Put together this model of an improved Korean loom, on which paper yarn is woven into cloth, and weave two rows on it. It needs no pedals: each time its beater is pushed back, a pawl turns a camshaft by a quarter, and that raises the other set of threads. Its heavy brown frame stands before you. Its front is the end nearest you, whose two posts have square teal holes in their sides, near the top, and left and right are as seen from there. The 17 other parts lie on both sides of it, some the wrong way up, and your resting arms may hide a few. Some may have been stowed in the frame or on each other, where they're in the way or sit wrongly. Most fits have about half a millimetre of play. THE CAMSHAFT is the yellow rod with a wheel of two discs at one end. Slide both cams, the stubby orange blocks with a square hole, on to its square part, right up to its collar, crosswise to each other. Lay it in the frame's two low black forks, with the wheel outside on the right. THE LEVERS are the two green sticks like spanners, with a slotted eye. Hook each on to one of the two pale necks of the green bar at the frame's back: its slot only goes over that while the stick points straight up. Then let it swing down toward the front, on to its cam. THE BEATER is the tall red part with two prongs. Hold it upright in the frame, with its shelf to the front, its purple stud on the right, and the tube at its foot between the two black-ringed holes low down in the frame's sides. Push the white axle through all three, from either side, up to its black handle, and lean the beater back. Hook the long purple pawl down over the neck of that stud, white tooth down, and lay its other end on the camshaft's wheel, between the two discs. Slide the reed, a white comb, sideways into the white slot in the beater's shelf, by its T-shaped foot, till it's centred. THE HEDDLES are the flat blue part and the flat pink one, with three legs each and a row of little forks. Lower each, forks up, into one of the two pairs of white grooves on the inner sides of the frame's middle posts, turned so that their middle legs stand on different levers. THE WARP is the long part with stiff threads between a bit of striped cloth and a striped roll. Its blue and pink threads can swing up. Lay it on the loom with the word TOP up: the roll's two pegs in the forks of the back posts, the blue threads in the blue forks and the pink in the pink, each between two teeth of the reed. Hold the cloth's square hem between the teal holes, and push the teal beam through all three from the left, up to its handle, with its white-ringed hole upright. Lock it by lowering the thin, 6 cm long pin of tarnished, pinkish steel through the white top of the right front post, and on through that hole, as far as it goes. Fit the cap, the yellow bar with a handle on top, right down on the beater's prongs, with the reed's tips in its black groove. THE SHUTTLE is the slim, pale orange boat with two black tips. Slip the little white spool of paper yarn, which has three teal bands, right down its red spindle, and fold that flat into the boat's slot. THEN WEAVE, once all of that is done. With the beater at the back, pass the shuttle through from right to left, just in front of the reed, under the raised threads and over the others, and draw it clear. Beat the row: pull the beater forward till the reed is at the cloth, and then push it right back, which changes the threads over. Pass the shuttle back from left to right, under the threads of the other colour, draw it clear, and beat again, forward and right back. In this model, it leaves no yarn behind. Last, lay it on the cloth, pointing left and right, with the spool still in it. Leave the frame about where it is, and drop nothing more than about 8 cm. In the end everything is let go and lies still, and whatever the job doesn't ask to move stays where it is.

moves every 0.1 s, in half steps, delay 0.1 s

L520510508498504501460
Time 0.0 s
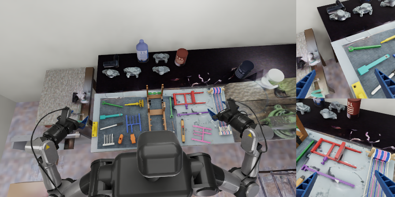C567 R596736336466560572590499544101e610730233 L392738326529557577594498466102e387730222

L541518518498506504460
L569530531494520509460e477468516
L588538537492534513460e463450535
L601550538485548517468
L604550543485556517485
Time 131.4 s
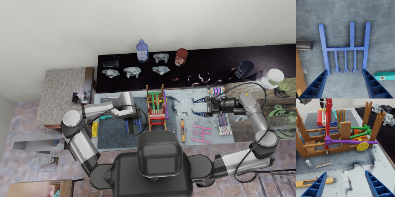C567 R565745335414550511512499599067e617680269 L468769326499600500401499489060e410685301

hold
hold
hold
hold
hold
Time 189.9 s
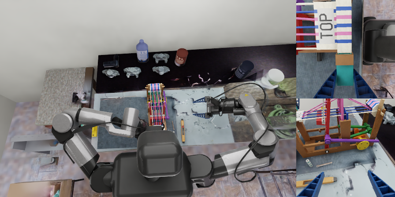C567 R565746335414550511513500599076e617680270 L491744295525597503507501400026e411670296

R487510487509494492460 L500500500500500500514
R474520476516488484460 L500500500500500500508
R467522472530476473460 L500500500500500500506
R467524472541466465478
R462518472544456461490 L497492499
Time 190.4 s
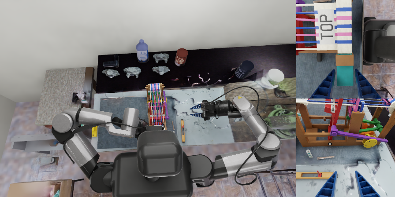C567 R561751331420559509502488599031e617678266 L492744295525597503507501400034e411669296

R465518473544452458500 L494480499e497480488
R466516477543448459500 L491464501e492474481
R467516476538446460500 L489456502
R466516477533442459500 L462480530504498488500
R464516476530438458500 L437506557506494477500
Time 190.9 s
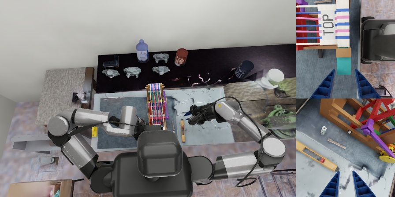C567 R553758323448585505446462575022e617675264 L489738296527596503506502400034e407667290

R464516476525434462500 L411526572505486458500
R463518474520432462500 L405528578508484440500
R463520474515432461500 L395532580504480435500
R462520472510432462500e461528589 L391532585504480430500e454520381
R463520474508440468500e454532586 L389534589504480435500e474526433
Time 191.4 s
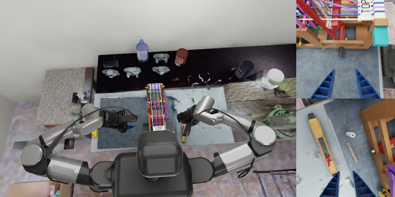C567 R546764317481598500404482522022e611676279 L472741312564576510512503401034e381676263

R461524471502448474500 L381534599506480438500e482540469
R468522474499462481500 L388532592506480452500e487540492
R468520478499474488500 L403530577505484468500e492540506
R484512487500488493500 L443522541500490486500
R494504494 L484510508497496495500
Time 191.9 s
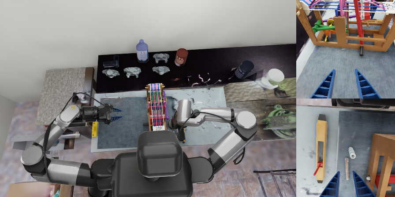C567 R538769310500600498401499487022e600682295 L453746328584551519522501402034e378682257

hold
hold
hold
hold
hold
hold
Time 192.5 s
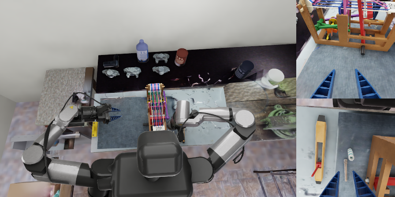C567 R538769310500600498401500486022e599682296 L452747328584550519523499403034e378683258

hold
R500516500
R501534502
R499546498
R499548498
R499542496
R499536496
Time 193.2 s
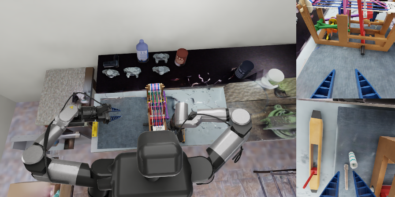C567 R538778311501600499401501486022e598686298 L452747328584550519523499403034e378684258

R499524498
R499514498e495494503
R499506498e497490502
hold
hold
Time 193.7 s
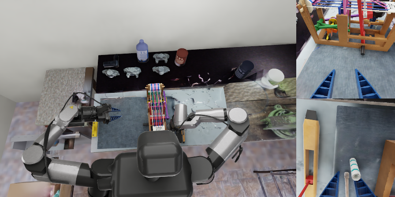C567 R538782310501600498401501486022e597687299 L452747328584550519523499403034e378684258

hold
R498500501498500501478
R500500500498500501478
R500500500501500502491
R500500500500500500493
